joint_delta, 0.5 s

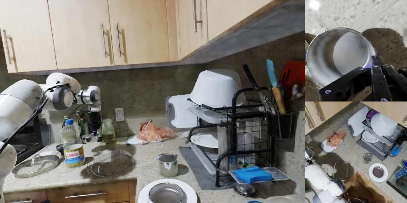R joints 36 51 9 -57 -6 100 106, 553 493 117, -12 -6 -99, 88 45 -13, 3. Camera 88 -642 457, 68 73 -12, 72 -69 -8

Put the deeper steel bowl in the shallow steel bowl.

R501495496491500503500497
